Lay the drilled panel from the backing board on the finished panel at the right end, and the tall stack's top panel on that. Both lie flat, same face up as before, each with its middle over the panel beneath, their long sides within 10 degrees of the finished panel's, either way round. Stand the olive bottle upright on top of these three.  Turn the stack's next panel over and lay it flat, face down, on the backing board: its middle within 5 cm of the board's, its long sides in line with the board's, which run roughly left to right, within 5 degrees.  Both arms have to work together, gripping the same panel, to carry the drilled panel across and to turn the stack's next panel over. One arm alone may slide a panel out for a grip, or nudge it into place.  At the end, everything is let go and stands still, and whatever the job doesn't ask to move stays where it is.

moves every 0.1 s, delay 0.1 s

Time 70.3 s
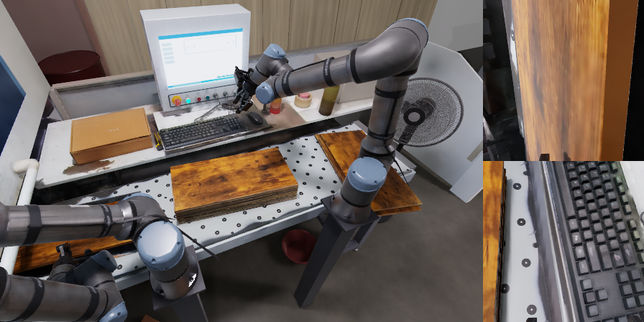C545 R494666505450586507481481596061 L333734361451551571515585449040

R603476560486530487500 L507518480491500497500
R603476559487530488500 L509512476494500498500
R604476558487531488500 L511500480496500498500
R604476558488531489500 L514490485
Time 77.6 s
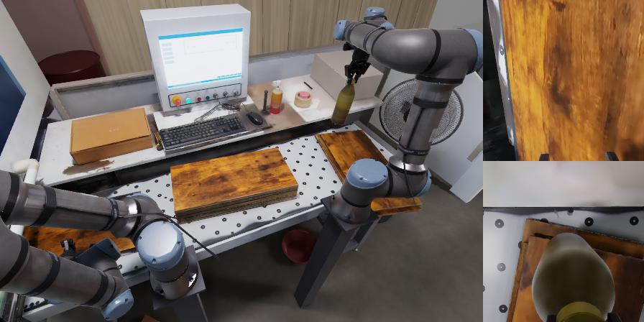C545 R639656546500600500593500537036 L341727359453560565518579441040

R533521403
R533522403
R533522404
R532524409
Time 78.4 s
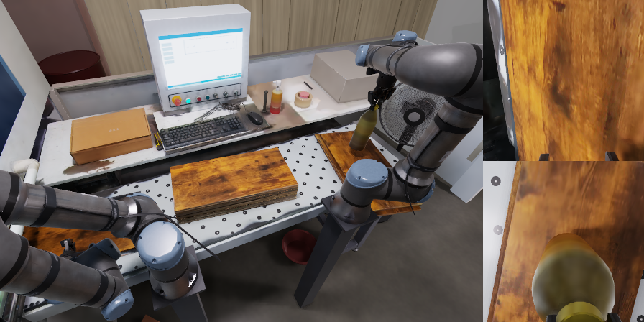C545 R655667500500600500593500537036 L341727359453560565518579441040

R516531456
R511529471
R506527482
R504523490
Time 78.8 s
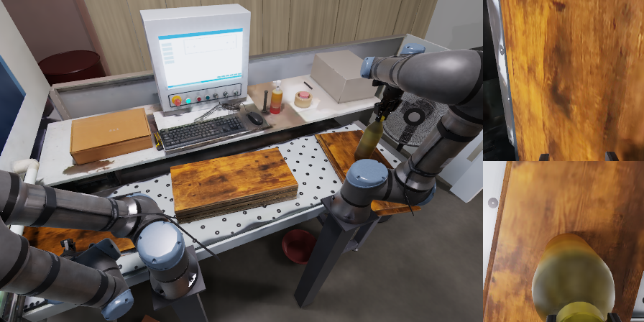C545 R659674489500600500593500537036 L341727359453560565518579441040

R502519495
R501514497
R501510498
R500506499499500500530
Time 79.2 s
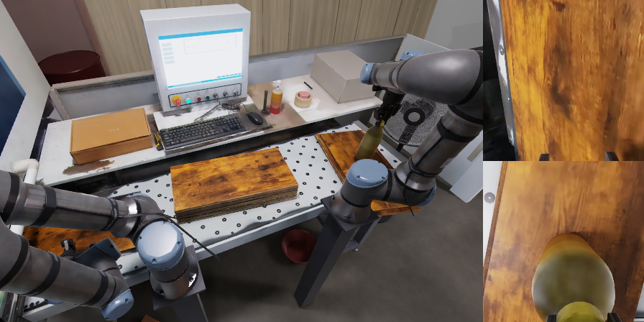C545 R660678487500600500593500537036 L341727359453560565518579441040

R500504499499500500530
R500502499499500500530
R500501498499500500530
R500492498499500500526
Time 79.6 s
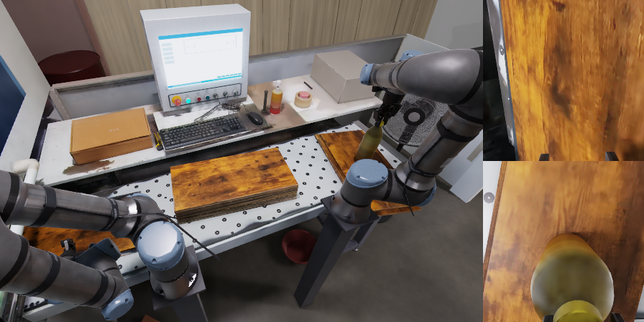C545 R660678487500600500593500537049 L341727359453560565518579441040

R500482499500500500509
R500464500
R500450500
R500447500
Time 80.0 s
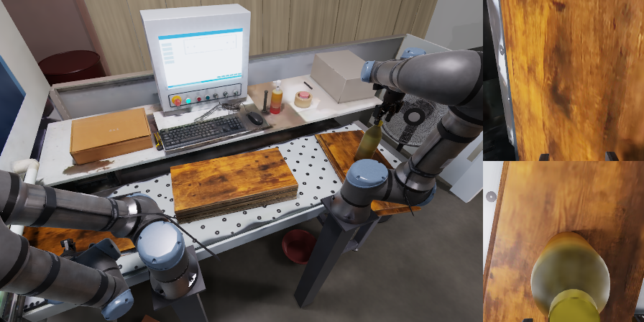C545 R660675487500600500593500537066 L341727359453560565518579441040

R500448499
R500462499
R500475499
R500487499
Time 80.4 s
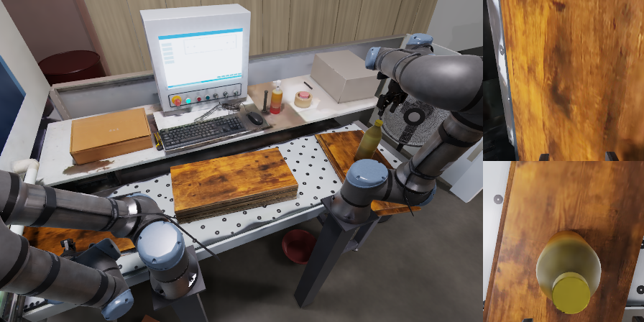C545 R660663487500600500593500537066 L341727359453560565518579441040

R500494499
R500498500
hold
hold
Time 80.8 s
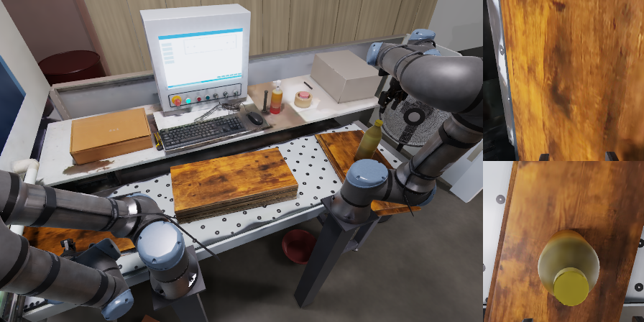C545 R660660487500600500593500537066 L341727359453560565518579441040

R501503500
R501503500
R501503500
R500503500
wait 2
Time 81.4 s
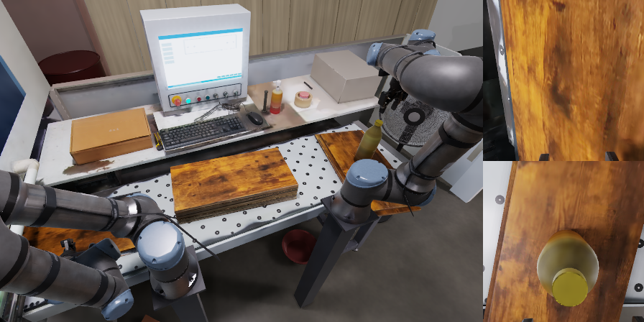C545 R660660487500600500593500537066 L341727359453560565518579441040

hold
hold
hold
hold
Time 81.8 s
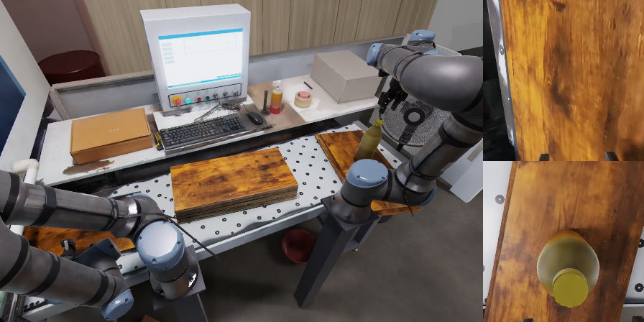C545 R660661487500600500593500537066 L341727359453560565518579441040

hold
hold
hold
hold
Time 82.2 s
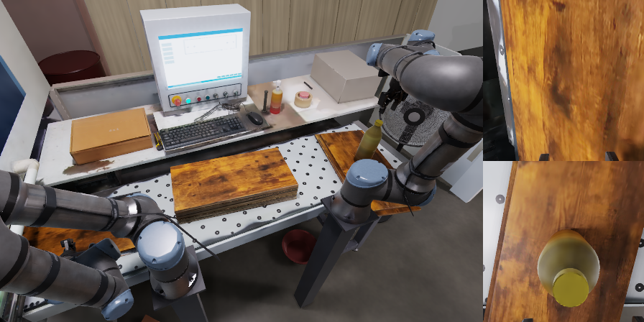C545 R660661487500600500593500537066 L341727359453560565518579441040

hold
hold
hold
hold
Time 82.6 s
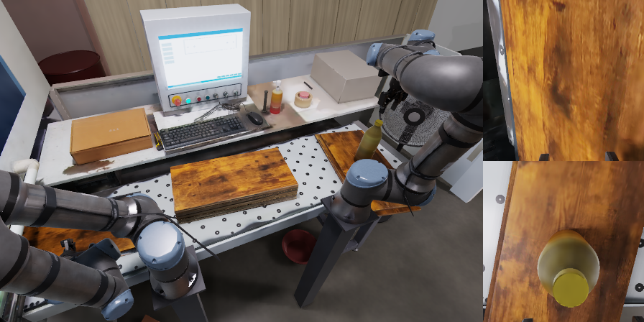C545 R660660487500600500593500537066 L341727359453560565518579441040

done
